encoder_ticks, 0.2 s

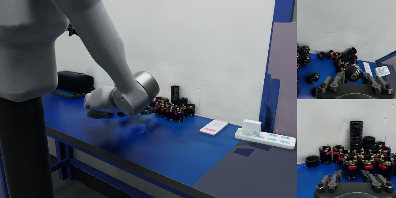R joints -37 74 -42 74 47 15 70, 579 -88 30, 92 -26 -31, -27 -96 0, 41. L joints 10 -25 30 -109 -123 34 -18, 511 95 287, 47 -68 -56, -25 -71 66, 38. Camera -461 -743 475, 79 52 -31, 55 -83 0
1622,2888,1573,2889,2581,2221,2850,41,2162,1761,2392,805,652,2430,1844,38

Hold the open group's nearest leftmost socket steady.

1631,2897,1588,2858,2587,2224,2824,40,2162,1761,2392,805,652,2430,1844,28
